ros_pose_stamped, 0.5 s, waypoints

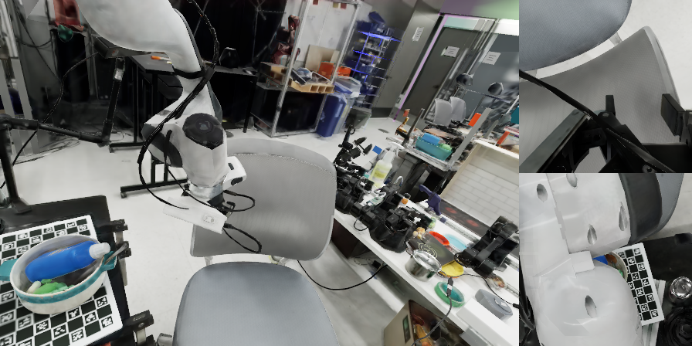R 565 102 175, 27 30 -92, -72 69 1, 49. Camera 312 -400 657, 54 69 -49, 84 -50 22
pose: {position: {x: 0.5651, y: 0.1015, z: 0.1752}, orientation: {x: -0.382, y: 0.901, z: 0.087, w: 0.186}}
gripper: {position: 0.0492}

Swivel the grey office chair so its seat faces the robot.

pose: {position: {x: 0.6064, y: 0.1297, z: 0.1758}, orientation: {x: -0.338, y: 0.914, z: 0.079, w: 0.210}}
gripper: {position: 0.0484}
